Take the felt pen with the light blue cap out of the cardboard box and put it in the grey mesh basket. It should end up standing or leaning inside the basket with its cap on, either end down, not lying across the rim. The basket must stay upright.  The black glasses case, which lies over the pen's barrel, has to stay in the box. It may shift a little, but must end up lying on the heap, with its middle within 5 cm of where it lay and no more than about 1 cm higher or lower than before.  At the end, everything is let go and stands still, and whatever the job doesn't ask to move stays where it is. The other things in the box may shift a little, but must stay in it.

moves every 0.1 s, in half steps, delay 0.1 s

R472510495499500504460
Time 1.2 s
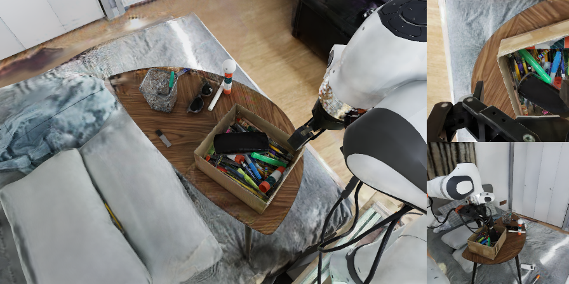C563 R551632325502599514419510443088e627574224

R444522491497500511460
R431526488495502514460
R418538485494504516460
R414544484494504518460
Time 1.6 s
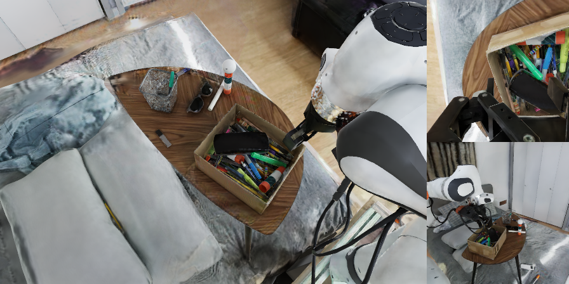C563 R544635324497599513419505442057e626573226

R420544485494504516469
R426554483492504518478
R433558486493506520487
R441560486493506520500
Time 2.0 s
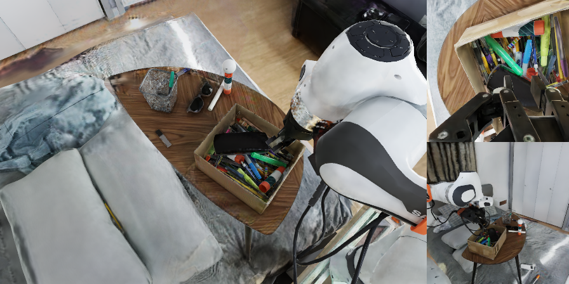C563 R533642323488599510418496442025e625570229

R458544490496504516500
R471538491495504514500
R477534491495504514500
R482534492495504514500
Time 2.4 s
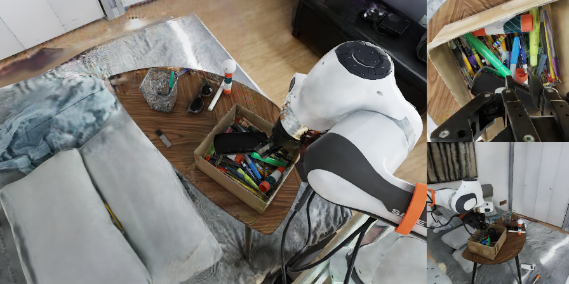C563 R529649322482598509418490443025e625569231

R484532494495504512500
R486528493495502512500
R486522495496500509500
R486520495496500509500
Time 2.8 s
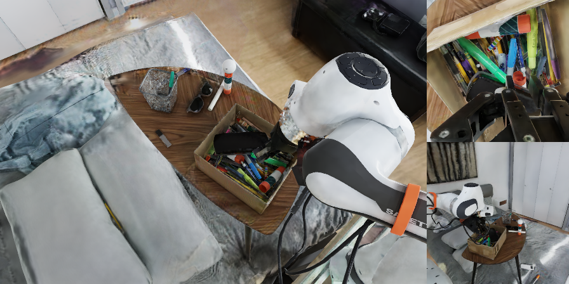C563 R528654322478597508418486445025e625569232

R486520495496500509500
R486520495496498509500
R488514495496498507500
R491508496498498507500
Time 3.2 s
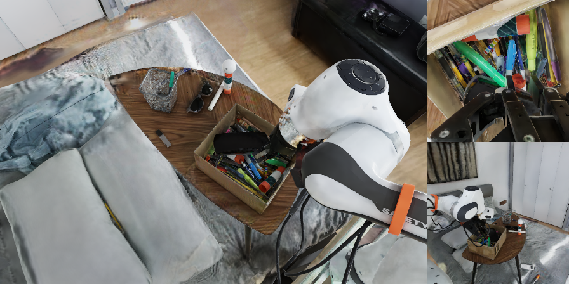C563 R527657321476597507418484446025e625569233

R491504496497498505500
R491502496
R491500496
R491500496
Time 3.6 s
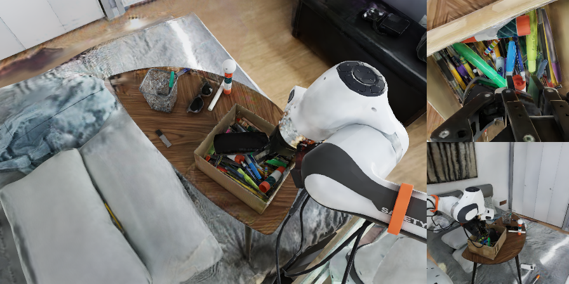C563 R527657321476597507418483446025e626569233

R493500498
R496502499
hold
hold
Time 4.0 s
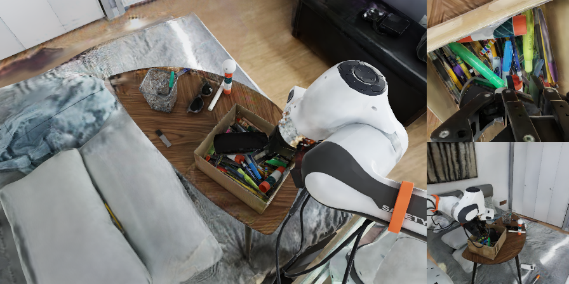C563 R526657321474596506418481445025e626569234

hold
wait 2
R503526495
R506552490
R508552490
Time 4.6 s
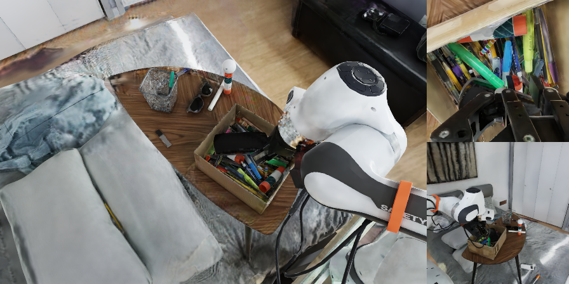C563 R526659321474596506418481445025e626568235

R506554490
R504550491
R500546494
R500542494
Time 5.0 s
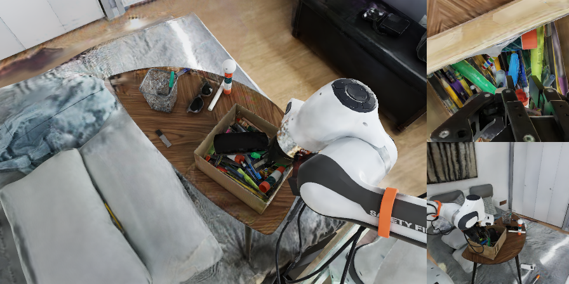C563 R527668319474596505418481445025e625568236

R500536494
R500530494
R499524496
R499520496
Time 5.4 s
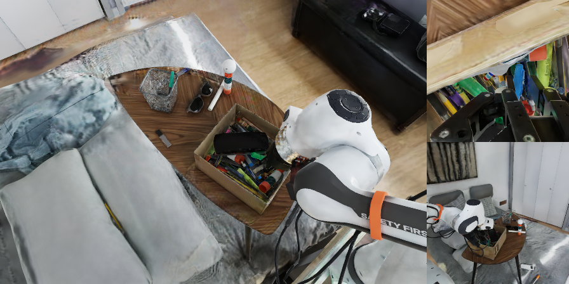C563 R527673319474596505418481446025e624567238

R500516498
R500514498
R498514499
R498514499
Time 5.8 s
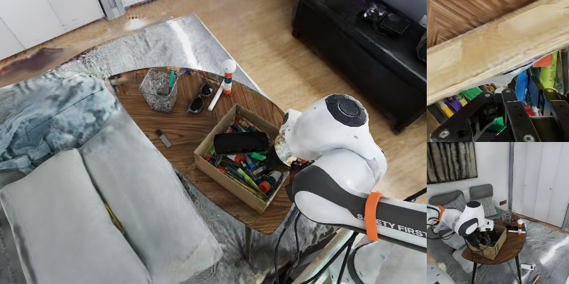C563 R527675319474596505418481446025e623566239

R498514499
R498512499
R498508499
R500508498
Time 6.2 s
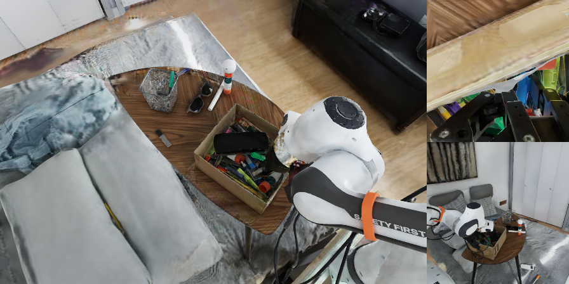C563 R527676319474596505418481445025e623566239

R500508498502498500475
R500508498502498500475
R500508500502500500479
R504510501500500498487
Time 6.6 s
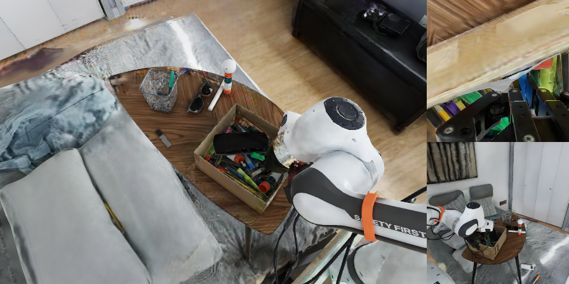C563 R526676318473596506419480445013e623566240

R504510501500500498488
R504510501500500498488e488498493
R504510501e488498493
R504510501
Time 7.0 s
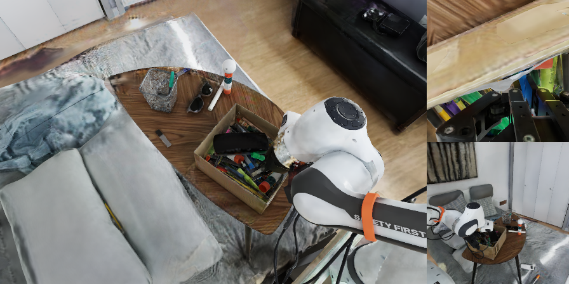C563 R526676318472596505419480445013e623566239

R504508501
R504508501
R504508501
R504508501
R504508499
R504508499
R504508499
R504508499
R504508499
R504508499
R504508499
R504508499
R504508499
R504508499
R504508499
R506498499496500493490
R507488496491500490490
R509474494482500486490
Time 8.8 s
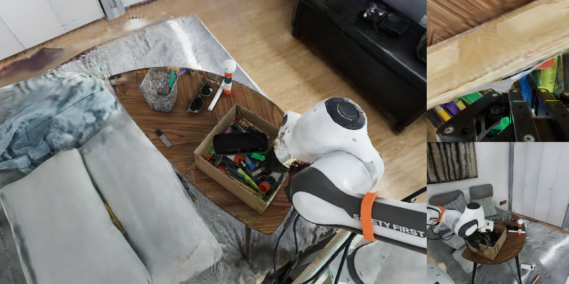C563 R527676318473596505419480445013e622566239

R508462492475500482490
R505446495468500477490
R503436497463500474490
R506430499457502469490
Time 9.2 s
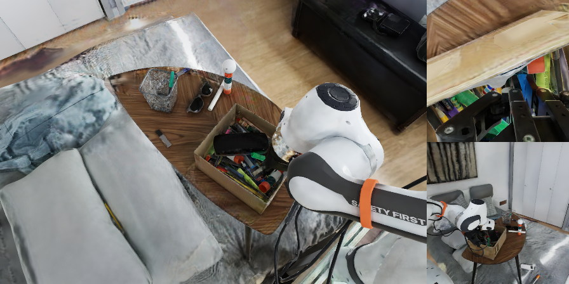C563 R528672315481598491418479447013e619564241

R508430498454502466490
R512432499454502464490
R513432501455502462490
R517434496455502462490
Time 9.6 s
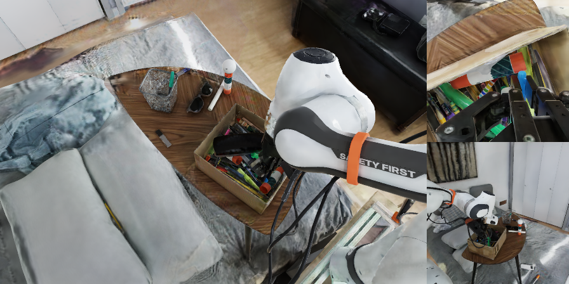C563 R529664312493595468416478451013e611561250

R519436493455502462490
R525430485460502465490
R528422481467502467490
R526404489479494472490
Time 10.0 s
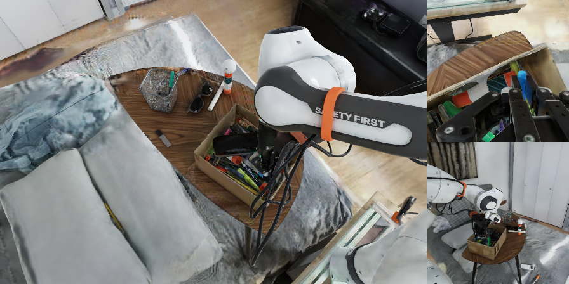C563 R532658308507585448413479454013e604559259

R527390500487486474490
R521382519498474476490
R519382536506462474490
R507390552508454475490
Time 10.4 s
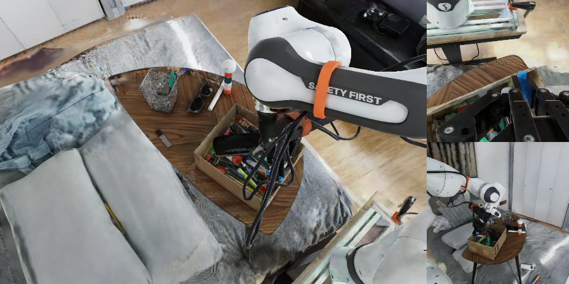C563 R535645307519581445417484447013e600559263

R497396563508448475490
R485404574508448475490
R478410584508448473490
R467418591508448473490
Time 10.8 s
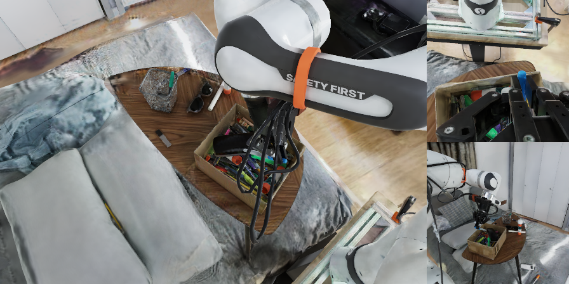C563 R533634314539581456433492426013e593560269

R462422594508450473490
R471438573507466480490
R467440574507466480490
R466438580507464480490
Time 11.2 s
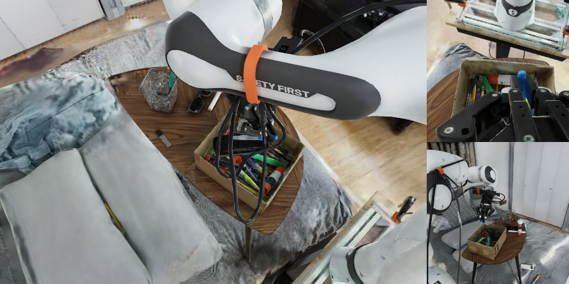C563 R527629324554578468452498413013e582563277

R475442566508472484490
R466442570508470484490
R461444576508466484490
R469446565509472485490
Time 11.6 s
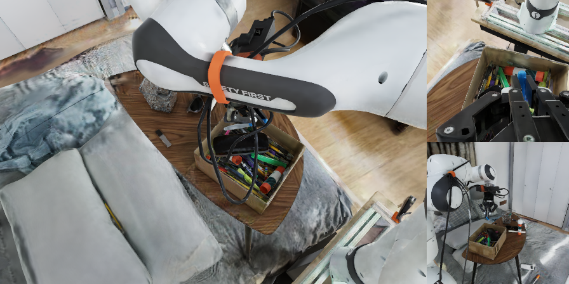C563 R522626334563575481469502405013e573567283

R461448567508470484490
R456448573510466483490
R464448563511474485490
R458450564511472485490
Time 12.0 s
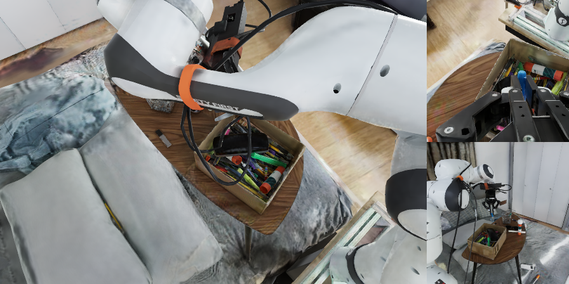C563 R515625343569572495488505401013e565572287

R453450569511470485490
R464450561509476487490
R458452562509474487490
R453454567509470485490
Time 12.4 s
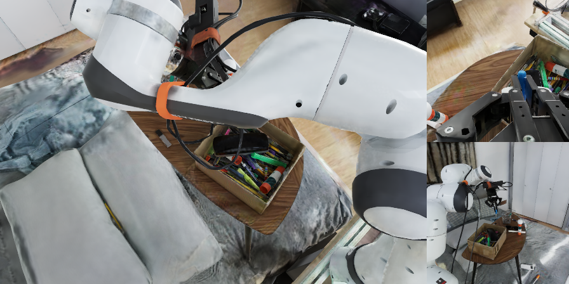C563 R509624351573568509506506400013e557577289

R461454557510476489490
R453458559512474489490
R447458567512470491490
R455458559511474493490
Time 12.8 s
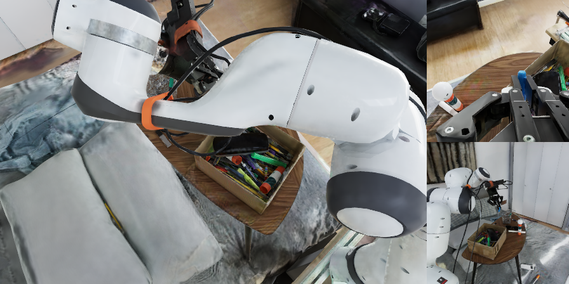C563 R501623360575563523524507403013e551582290

R450460562511472493490
R445460567512470491490
R453458559513474493490
R449462560513472493490
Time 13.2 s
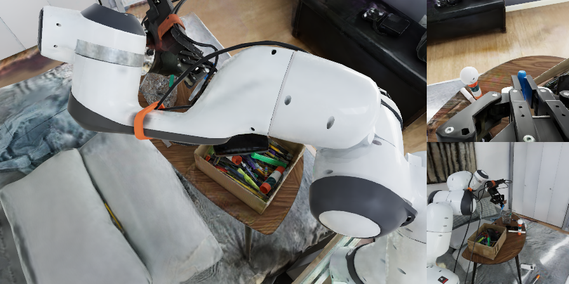C563 R493623368572558537542506409013e547586291

R444462565513468493490
R454458557513474493490
R450458558513472493490
R446460563513470493490
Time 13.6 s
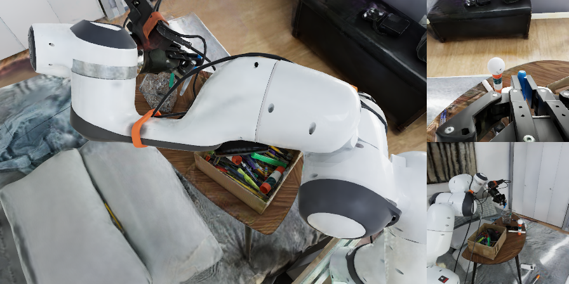C563 R485624375567555550557505418013e544589291

R454458555513476495490
R450460558513472493490
R445460561514468490490
R455458552515474492490
